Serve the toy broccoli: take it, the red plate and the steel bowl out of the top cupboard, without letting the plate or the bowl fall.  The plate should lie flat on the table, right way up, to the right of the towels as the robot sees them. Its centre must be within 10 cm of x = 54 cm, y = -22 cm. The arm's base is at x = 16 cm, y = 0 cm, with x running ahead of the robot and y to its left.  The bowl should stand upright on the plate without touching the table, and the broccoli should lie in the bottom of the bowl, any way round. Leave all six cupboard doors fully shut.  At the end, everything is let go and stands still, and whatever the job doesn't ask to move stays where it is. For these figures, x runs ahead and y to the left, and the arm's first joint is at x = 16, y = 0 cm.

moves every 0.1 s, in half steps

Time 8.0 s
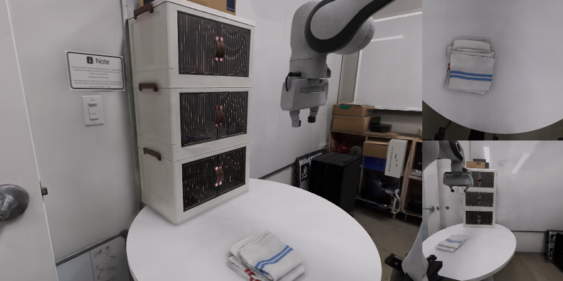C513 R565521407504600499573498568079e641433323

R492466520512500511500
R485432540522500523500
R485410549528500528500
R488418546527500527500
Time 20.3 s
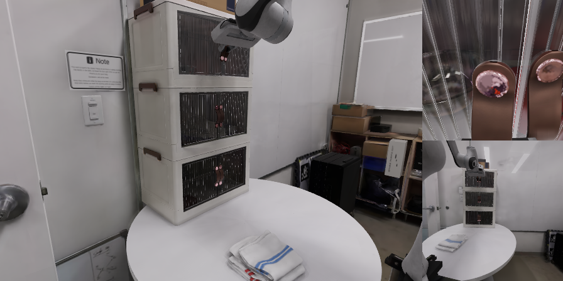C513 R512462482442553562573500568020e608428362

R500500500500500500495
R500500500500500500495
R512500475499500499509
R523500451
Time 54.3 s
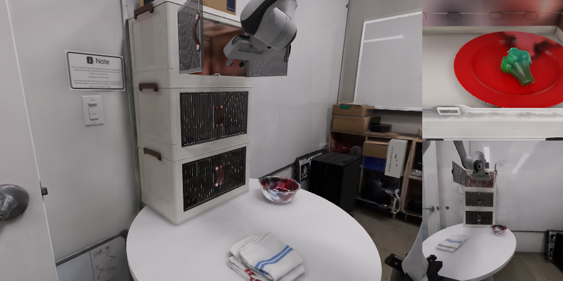C513 R523474493448565555573500569063e606429367

R478492534
R482492529502500504500
R487494520503500503500
R490494518
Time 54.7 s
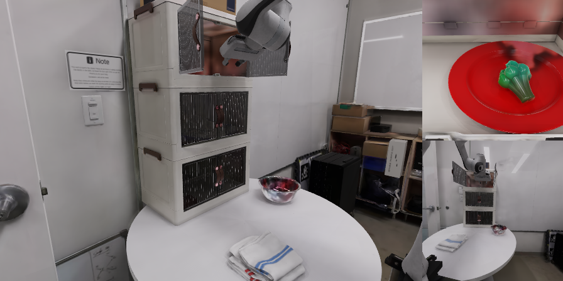C513 R520473498447564556573500569063e603431372

R489496515503500503500
R489496515
R491496513
R491496516501502501500
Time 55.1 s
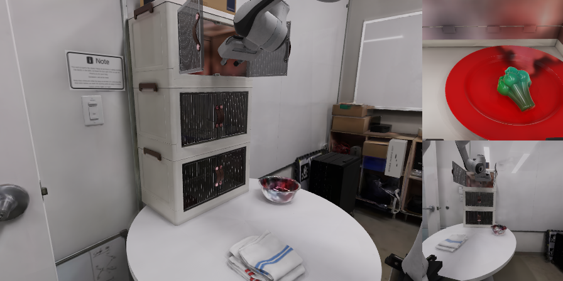C513 R519473501446562557573500569063e602432374

R492496512
R495498506
hold
hold
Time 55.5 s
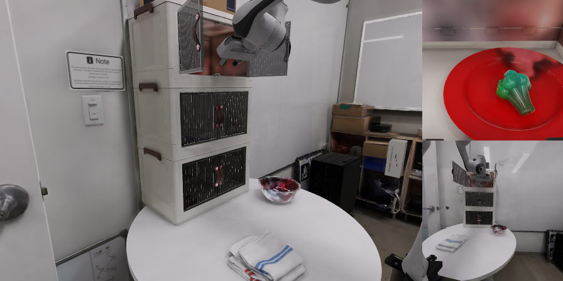C513 R518472502447562557573500568063e602433375

hold
hold
hold
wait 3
R492508520499506501505
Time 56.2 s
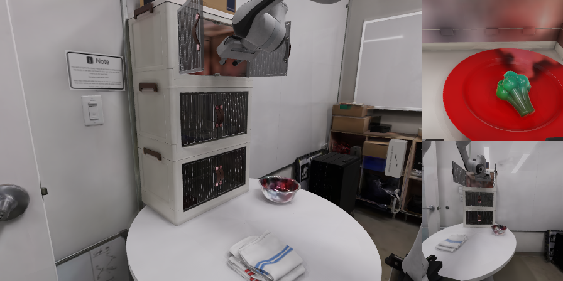C513 R518472502447562558574500568064e601433376

R484514542499512501505
R474520555500516497507
R474516552500516497505
R476514554499518499509
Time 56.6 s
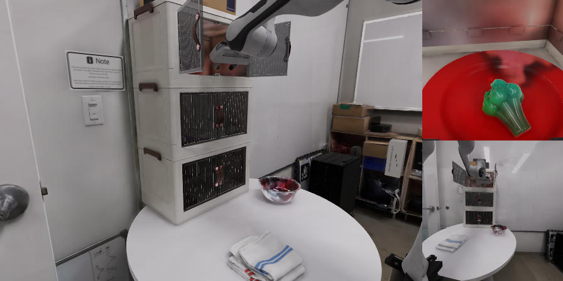C513 R513476512453562563581501559070e595439383

R476516562497520497507
R472522566498522496505
R479510541499512499500
R486512530499508499500
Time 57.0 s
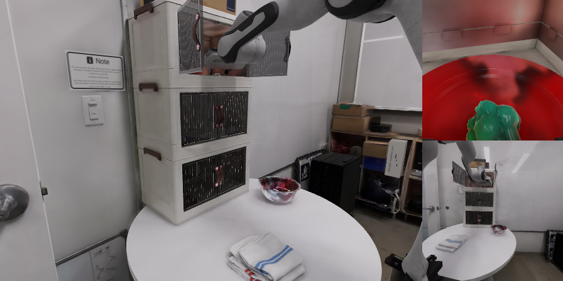C513 R508480522462564567587500550074e586447391

R492516530499506499500
R487518529499506499500
R485522522
R492514515
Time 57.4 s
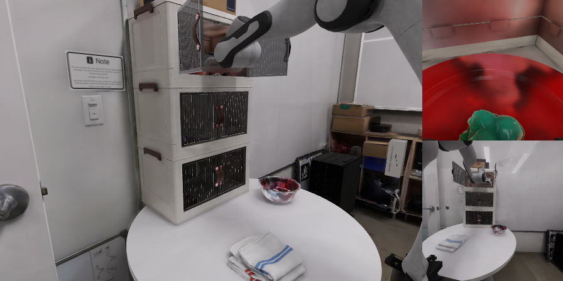C513 R506484527464564567588500547074e583451395

R495516514
R496514510
R498508509
R498506509
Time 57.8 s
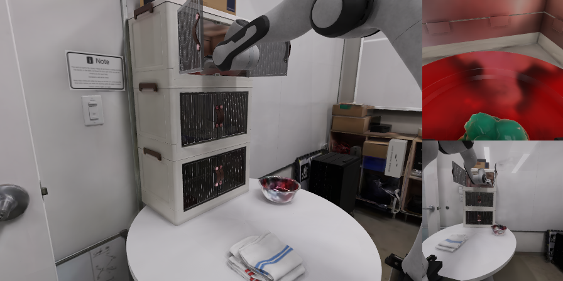C513 R504486529464564567588500547074e582454396

R496512510
R496514510
R496508510
R496506507
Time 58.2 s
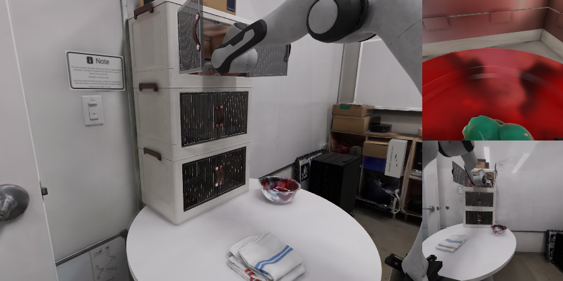C513 R503488531464564568588500547074e581456398

R499504504500500500495
R501502501500500500495
R501498501500500500493
R503500500500500500493
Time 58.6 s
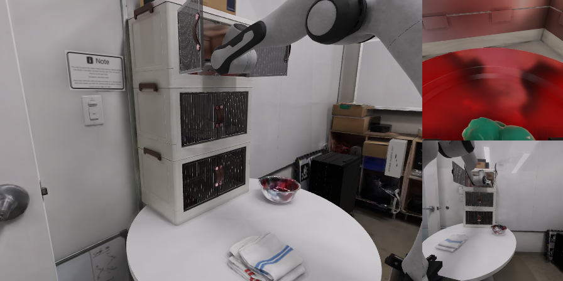C513 R503489531464564568588500547063e581457398

R503500500500500500493
R503500500500500500493
R503500500500500500493
R503500500500500500493
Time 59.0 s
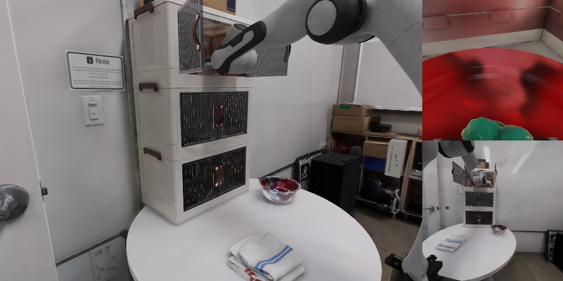C513 R503489531464564568588500547045e581457398

R501500501500500500493
R500500500500500500493
R500500500500500500495
R500500500500500500506
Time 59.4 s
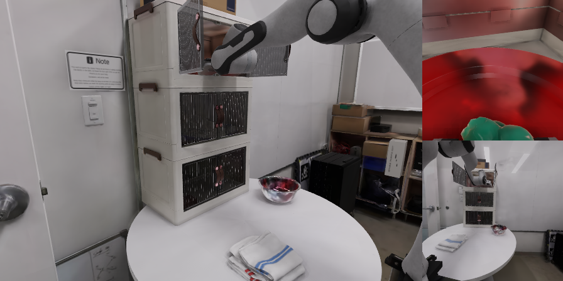C513 R503489531464564568588500547045e581456398

hold
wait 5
R508476485
R517452472
R526440451497498500500
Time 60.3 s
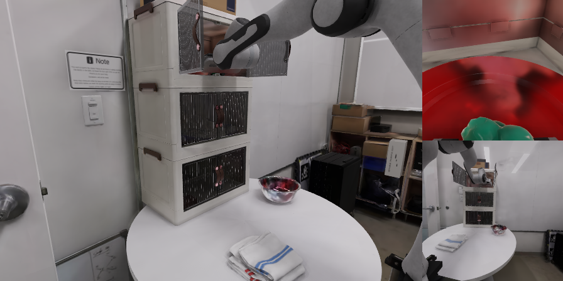C513 R505482527463564568588500547045e583452395

R530450443
R530474438497494497500
R529486435497490497500
R529492432496490496500
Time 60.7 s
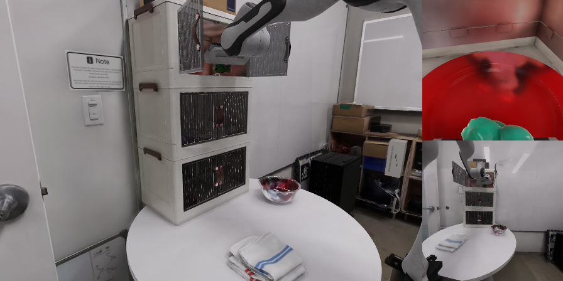C513 R511476515462566564586499552045e591441385

R519494458497494500500
R521494459496494499500
R523496451497492497500
R533490430494490497500
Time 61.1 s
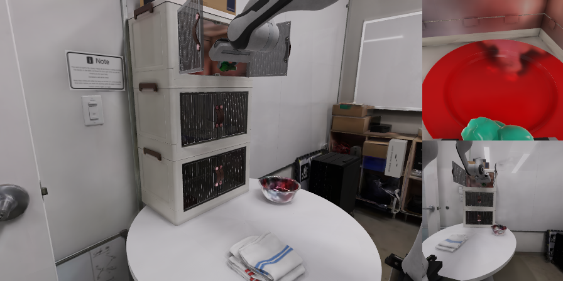C513 R515474505460568561583499556045e597435378

R524490449497494500500
R523502456496494499500
R528510455496492496500
R538504434494490497500
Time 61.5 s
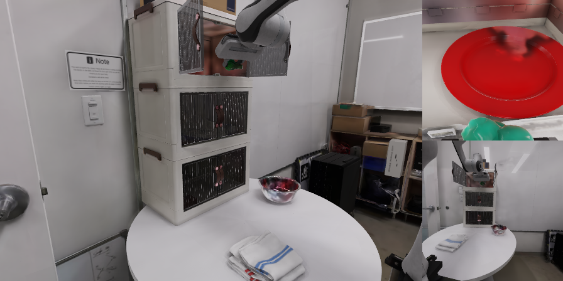C513 R521474494458571556580499561045e604430369

R545506436493492496500
R545522444493492496500
R543530447493492493500
R527516468496494499500
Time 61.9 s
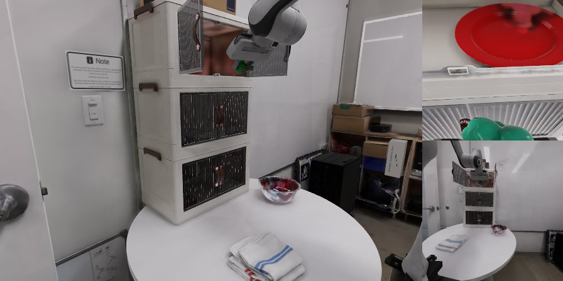C513 R529478483457575551576499565045e611427360

R527522473494496497500
R533538473493496496500
R542550463493496493500
R535552467493498493500
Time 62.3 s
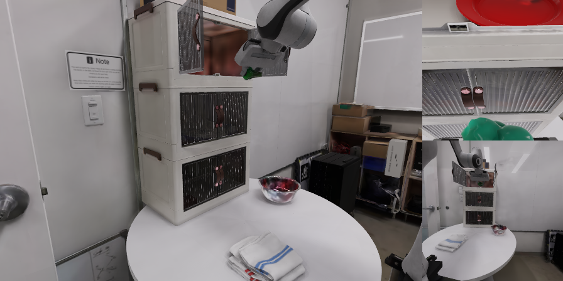C513 R536486476459579546574500567045e615426356

R527560482491498495500
R522566490493500493500
R520564496494500495500
R514566499493502493500
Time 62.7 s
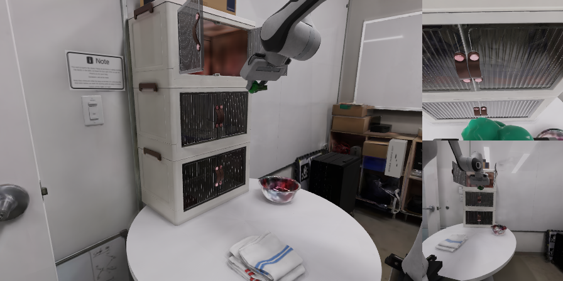C513 R540499473463583541574500567045e615426356

R514570505491502495500
R509546505496502496500
R509544502496502496500
R510554501494502495500
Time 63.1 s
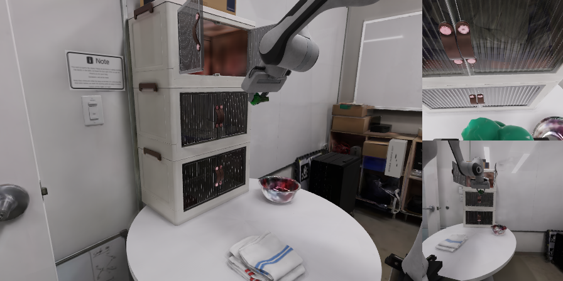C513 R543510473467587537575500567045e612427360

R513576504491502492500
R507550507496502496500
R509544505494502497500
R513552506493502496500
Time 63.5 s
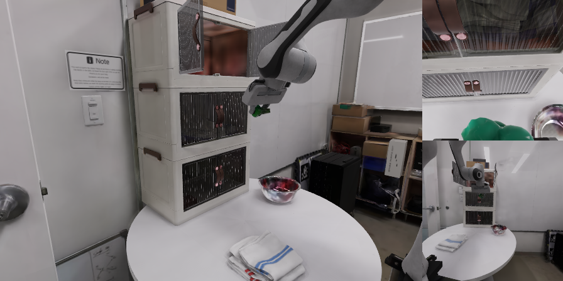C513 R545522474471590533575500566045e608428365

R519576509493502493500
R510550509
R510542509496502496500
R516550512493502496500
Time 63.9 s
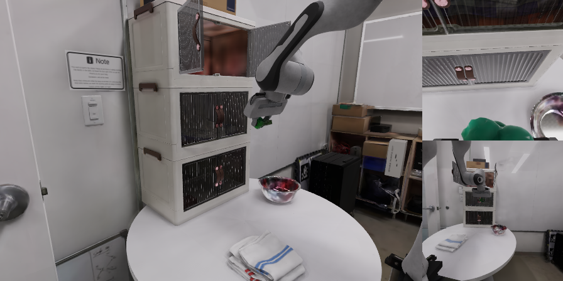C513 R548533475474592530576500565045e605430371

R522572520491502495500
R512544516
R511534515496502496500
R518542519494504495500
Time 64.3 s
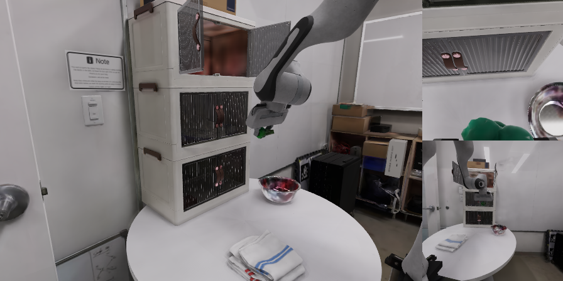C513 R551544478478594526577500564045e601434377

R528568528493504493500
R515544522
R514534521496502499500
R521538524494502497500
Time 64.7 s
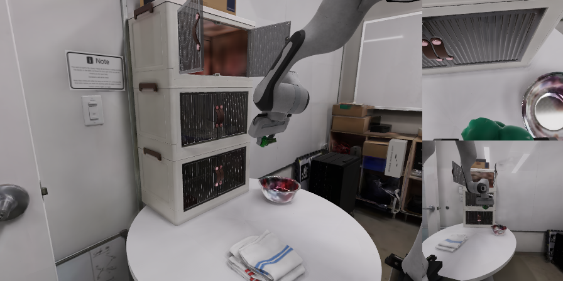C513 R555553481481595523578500563045e597438384

R534562537493504496500
R520542529
R514532526496502499500
R521536530494502497500
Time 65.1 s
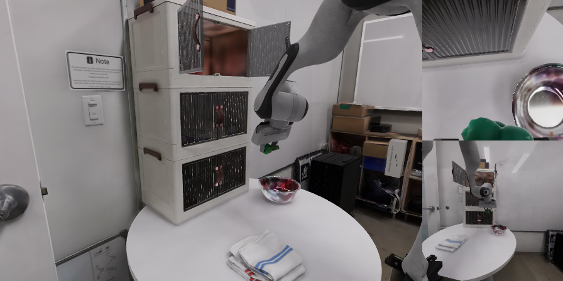C513 R561564488484597519579501561045e595443392

R536556544494504495500
R524540533
R518532527497502497500
R524536530494504497500
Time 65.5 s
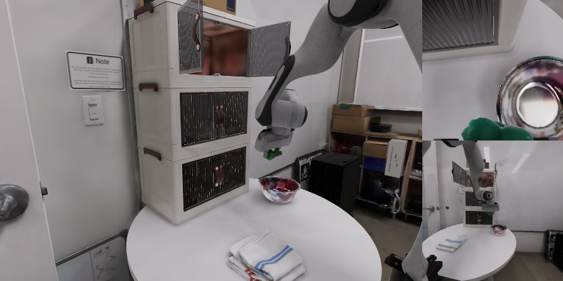C513 R566571493487598517580500559045e594449398

R536556544493504496500
R524542533
R517534529497502497500
R521538530494504497500
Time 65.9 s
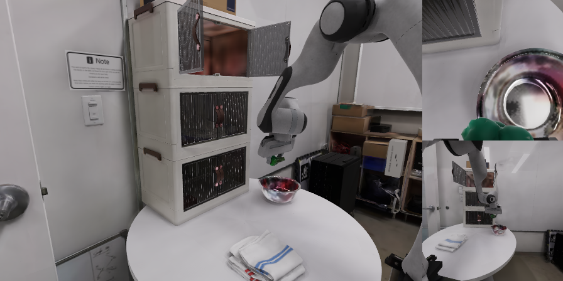C513 R571580499489598514582500558045e594456405

R536556544493504496500
R527540533
R518534527497502497500
R517542526496504496500
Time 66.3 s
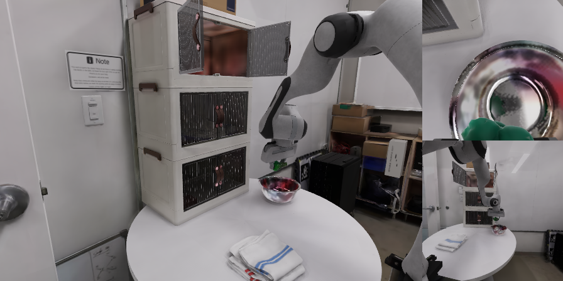C513 R577590505492599510583501556045e594465413

R526554531496504496500
R524562530
R517556523499500499500
R509564517
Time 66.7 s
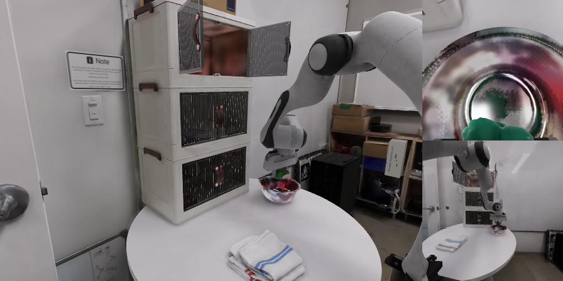C513 R581601509494599509584500555045e594474418

R506568514
R500536508
R502528507
R503528506
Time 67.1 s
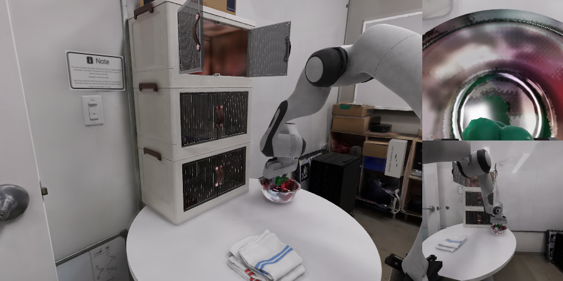C513 R582610510494599509584500555045e594482421

R504542504
R503528506
R500516506
R499512504
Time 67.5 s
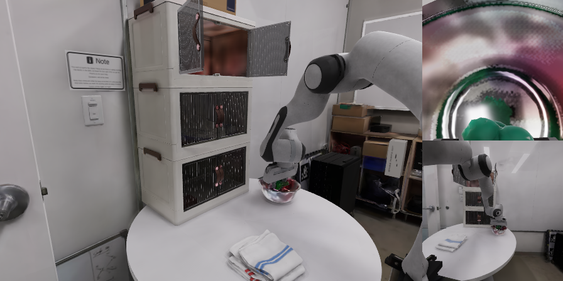C513 R582614511494599509584500555045e595486422

R501520501
R502520504
R500516506
R502516504
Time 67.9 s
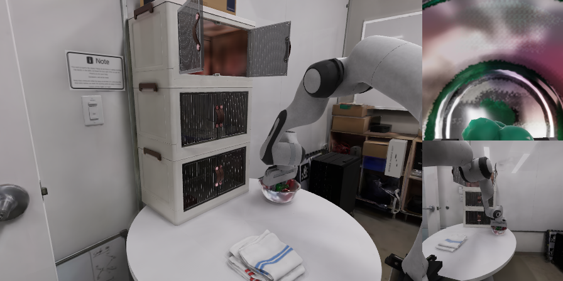C513 R582618511494599509584500555045e595489423

R503518503
R502512504
R500504503
hold
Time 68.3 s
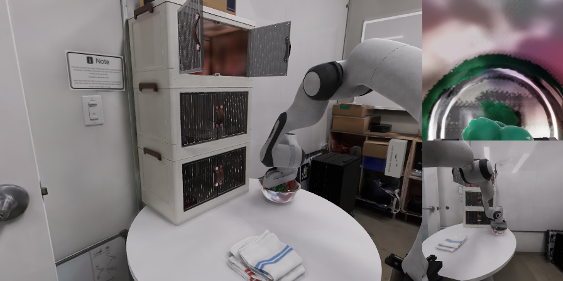C513 R582620511494599509584500555045e595491423

hold
hold
R501500501500500500522
R501500501500500500522
R501500501500500500516
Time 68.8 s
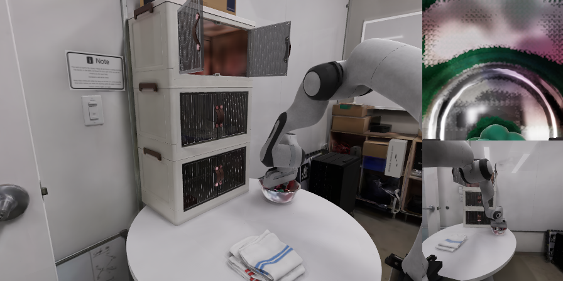C513 R583620511494599509584500555067e595491424

hold
hold
hold
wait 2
R497466497
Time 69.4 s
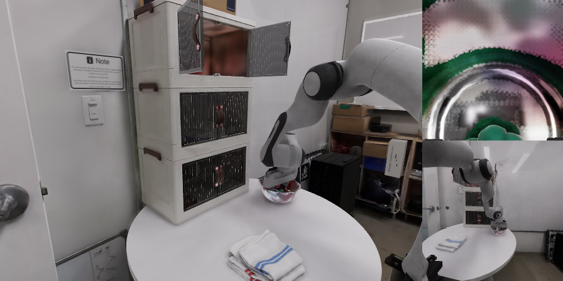C513 R583619511494599509584500555065e595489423

R497430494
R497402489
R498406485
R484418470501500501500
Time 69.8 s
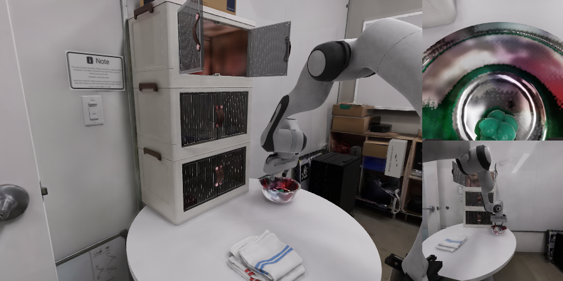C513 R581599510493599509583501555065e595473417

R471418455503498503500
R454412437506496505495
R451414432507494507495
R451416432509494508493
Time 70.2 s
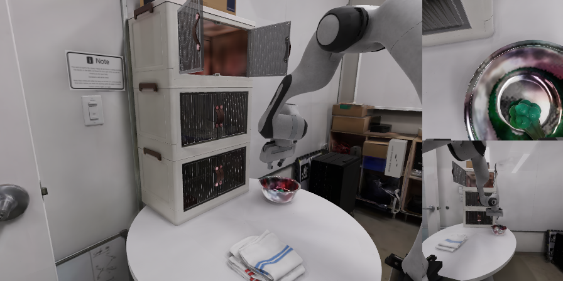C513 R572583499489598513581502558055e595458408

R453416433510494507500
R451414434509494505500
R450414430507494507500
R450414433507496507494
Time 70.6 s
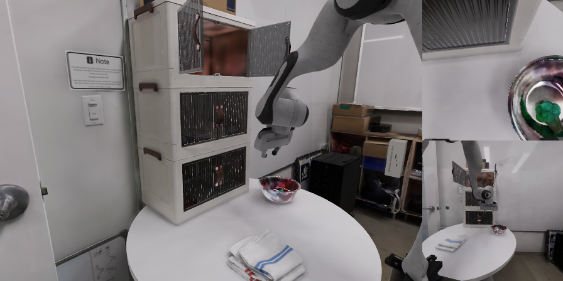C513 R561565486483597518579502562053e597444393

R454414434509496508494
R454414437510494507500
R453414439510494507500
R458408448512496505496
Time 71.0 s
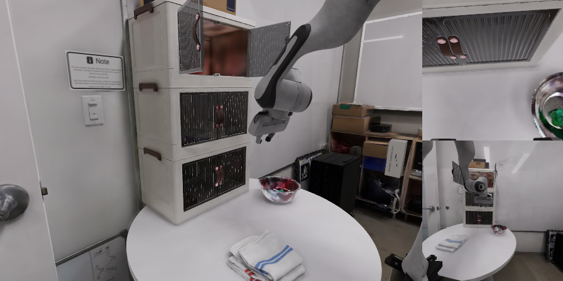C513 R551547474477594524576502565048e601434378

R458404457513496504500
R465398471514496502500
R468398476516496501505
R471394487518496501500
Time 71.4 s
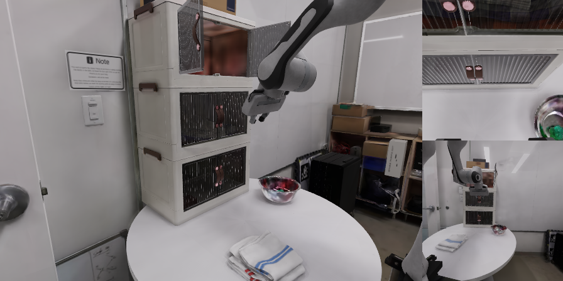C513 R543525469474590534573496568042e608428364

R471392490521496500500
R471390493521498500500
R470388494520498499500
R470390497520498499500
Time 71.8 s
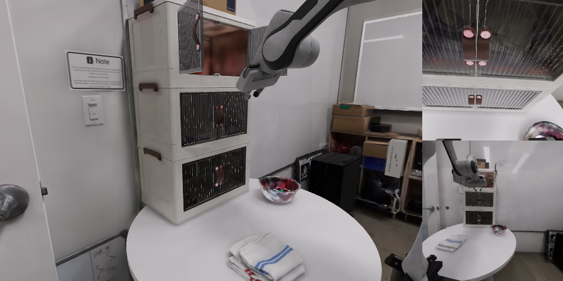C513 R537502468472584547572486568042e614426355

R469392502521498500500
R462406512520498502500
R456418522519498503500
R445436539517500505500
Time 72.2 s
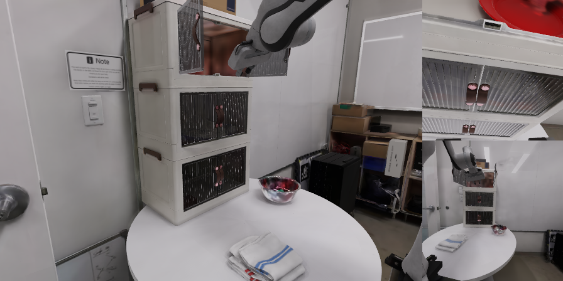C513 R528482471469576557571478567042e614426353

R437448551517500508500
R438472557515500508500
R445484555510500507500
R450490549509502505500
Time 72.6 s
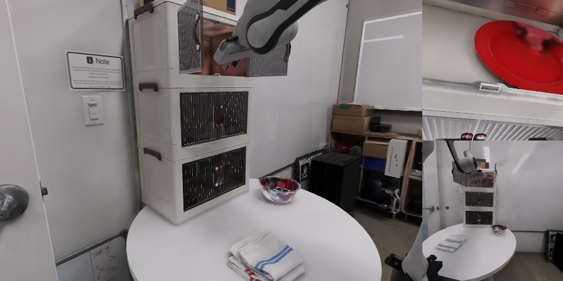C513 R515476483465568564572476565042e607428363

R465490533506502505500
R472492528506500505500
R474494525504500504500
R473494527506500503500
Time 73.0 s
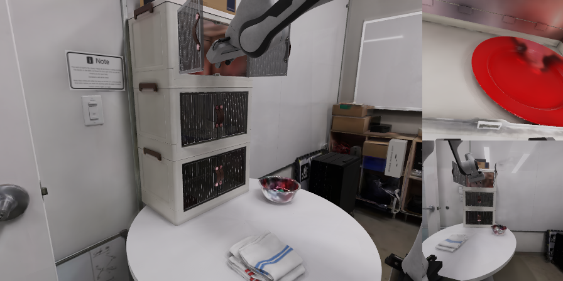C513 R510475489463565567573476564042e603430369

R476498521
R481496515503500503500
R484496512
R486498512503500503500
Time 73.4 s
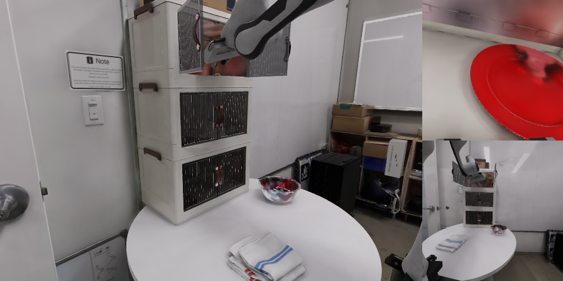C513 R507474491463564567573476563042e601432372

R488498511
R489498509503500503500
R488498511
R490498508
